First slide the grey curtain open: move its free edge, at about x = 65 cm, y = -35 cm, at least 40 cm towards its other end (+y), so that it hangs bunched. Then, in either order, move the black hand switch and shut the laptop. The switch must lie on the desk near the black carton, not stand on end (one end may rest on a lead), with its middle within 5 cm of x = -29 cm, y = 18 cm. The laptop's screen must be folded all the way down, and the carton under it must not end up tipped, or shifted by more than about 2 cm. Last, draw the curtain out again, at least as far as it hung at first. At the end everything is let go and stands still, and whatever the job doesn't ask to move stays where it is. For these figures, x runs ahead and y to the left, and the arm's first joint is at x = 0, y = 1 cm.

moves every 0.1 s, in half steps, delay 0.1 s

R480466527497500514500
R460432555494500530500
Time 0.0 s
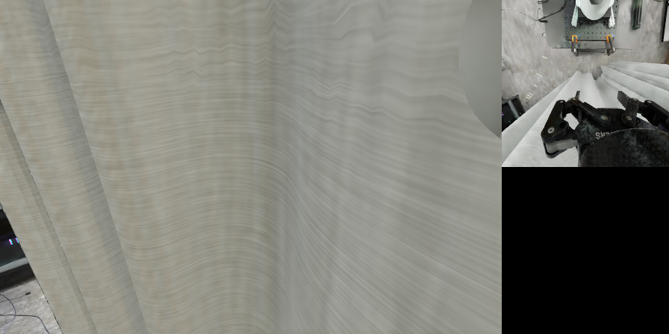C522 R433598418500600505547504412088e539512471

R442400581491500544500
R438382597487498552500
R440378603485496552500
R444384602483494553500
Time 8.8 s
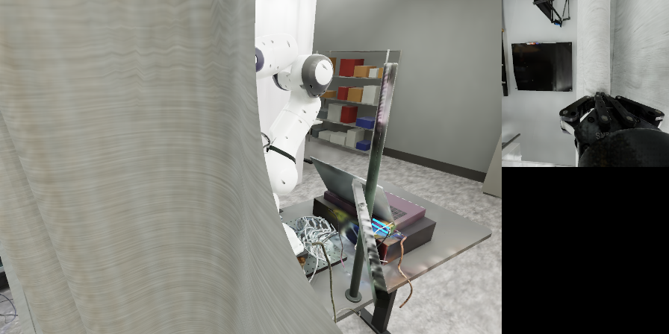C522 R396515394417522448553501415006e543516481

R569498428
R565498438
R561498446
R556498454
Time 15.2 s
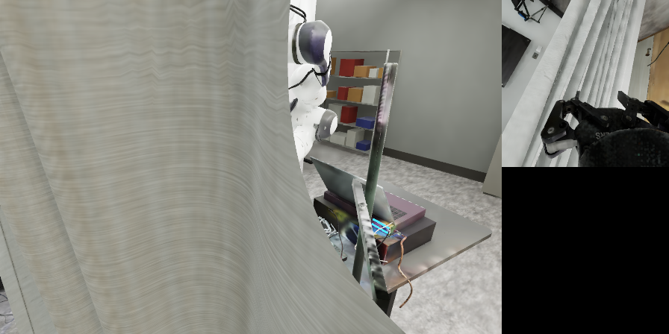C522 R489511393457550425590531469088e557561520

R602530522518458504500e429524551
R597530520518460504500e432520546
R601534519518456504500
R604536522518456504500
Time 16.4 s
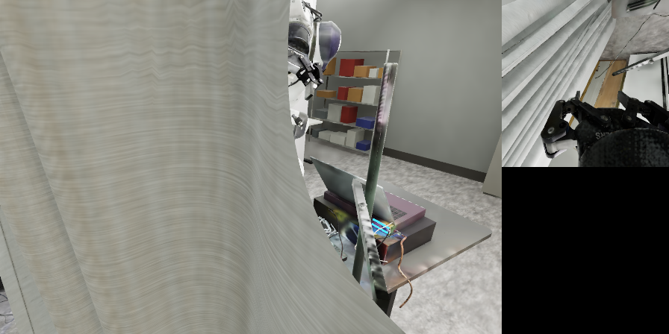C522 R526523399491566425589540524088e532564533

R583560523523456504460
R573556518520462503460e428488507
R574560522521460505460e422488507
R579566529523456504460
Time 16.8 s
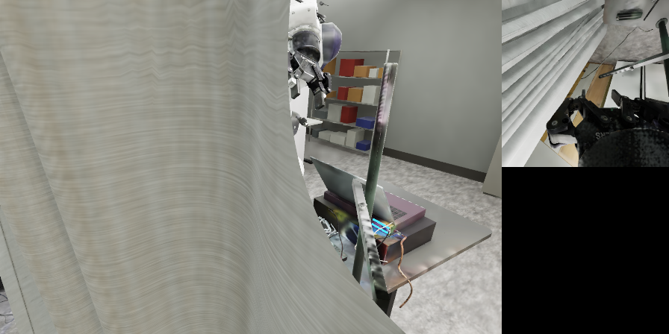C522 R535528401500571430582540540055e524564535

R572560529521458505460
R571564536521458505460
R572566544520456508465
R565562542520460508475e425496498
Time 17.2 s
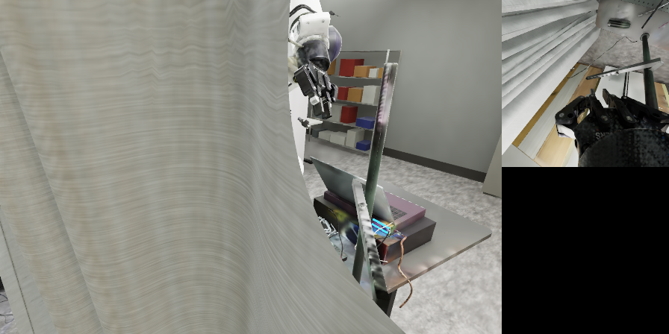C522 R544536405510577437572538557016e514562535

R565564551518460508485e420498495
R567568556521458510495
R563566556520460508500
R561568561521460510500
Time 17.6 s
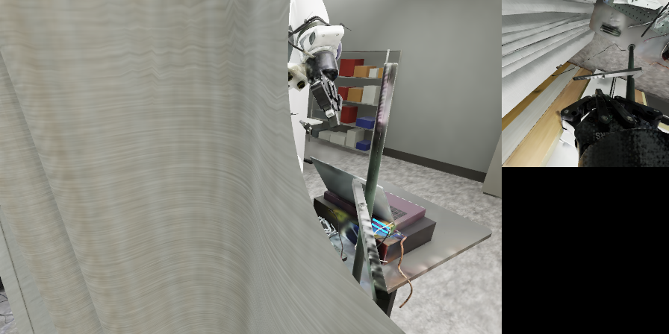C522 R553543411515582444560537571000e506562535

R558568566521460510500
R554566565519460512500e426496484
R551568571519460512500e421494482
R552570577519460512500
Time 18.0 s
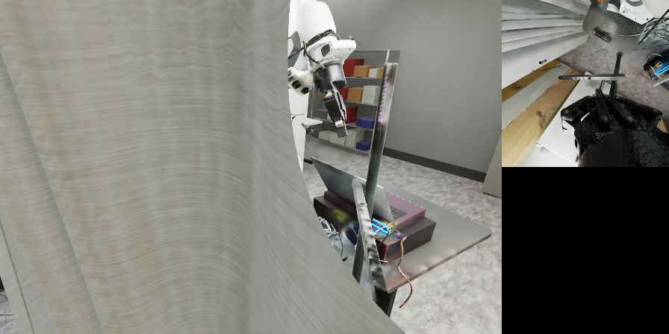C522 R560551418518586453546535582000e497562533

R550568580521460511500
R547568583521462511500
R544570584520462514500e430488472
R541570583520462514500e431484468
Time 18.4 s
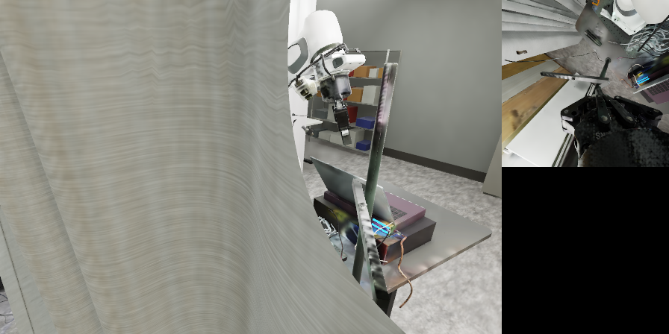C522 R567559428519591462530531590000e488561531

R538574586522462513500
R536574587522460513500
R534576588522460513500
R522558566518470508500
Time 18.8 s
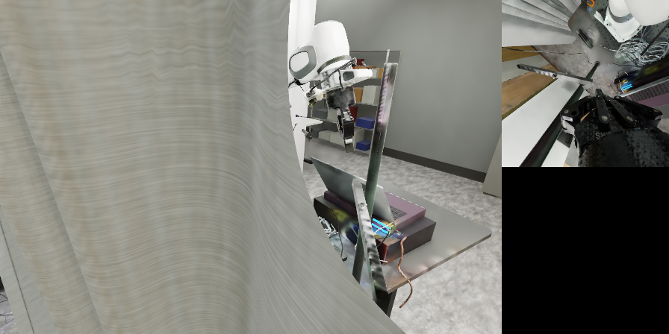C522 R573568439519594472513526596000e481559527

R520560565518472508500e450486469
R517564568518470508500e449486465
R521574580519466510500
R516560567515470507500
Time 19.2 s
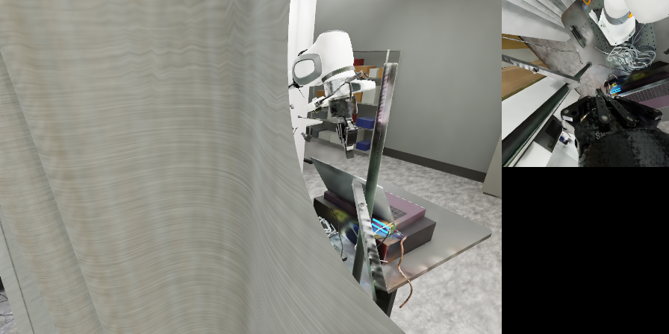C522 R576576447518596480501520598000e475558524

R515562565515470507500
R516566567517470506500
R518576572517468506500
R512562557515474505500
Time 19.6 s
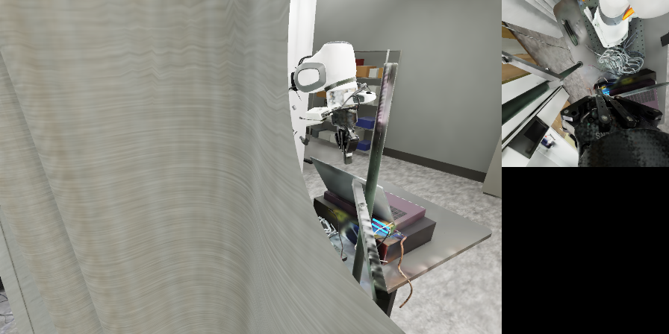C522 R579584456516598489488513598000e471556520

R512564555512472504500e462488467
R513568559513470502500e462488465
R513576565516470503500
R509566554513474502500
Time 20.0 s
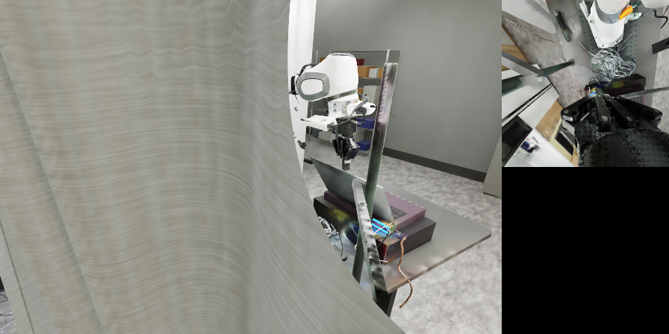C522 R581592464514599496476508597000e467555517

R506560547511478500500
R504552541511480500500
R504548539510480498500
R503544533508482499500
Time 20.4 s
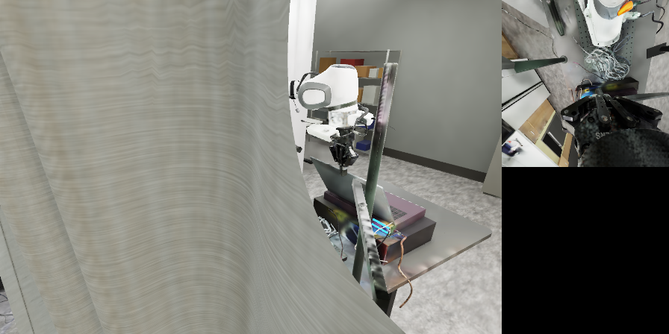C522 R581599469512599500468503595000e464554514

R502538529508484499500
R503534525506486500500
R502530523506488500500e492504496
R504528522506488498500e496506499
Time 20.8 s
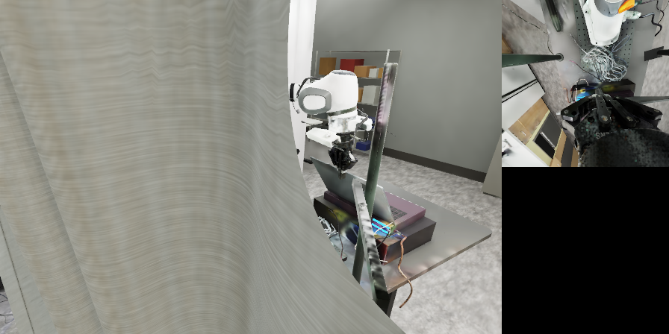C522 R581603472511599503464501593000e463553513

R503528520506490498500
R502526518506490498500
R501522515506492498500
R502516510505492496500
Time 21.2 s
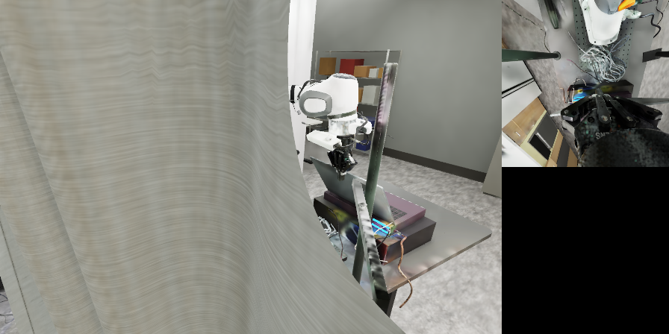C522 R582605474510599504461500592000e464553513

R502514510505494496500
R501512508503494497500
R501512508503494497500
R501510508503494497500
